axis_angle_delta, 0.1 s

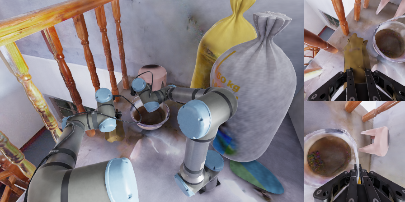R 566 -188 241, 51 -40 -76, 59 -48 65, 9. L 447 114 226, 35 -6 -94, -15 -99 0, 31. Camera -278 136 997, 69 -28 -67, -37 -93 0

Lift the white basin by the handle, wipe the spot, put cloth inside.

right position: 0.8 -0.8 -0.4; rotation: 0.39 0.92 0.00 1.9; gripper: 0.0
left position: 0.0 0.0 0.0; rotation: 0.45 -0.66 -0.60 0.1; gripper: 0.0
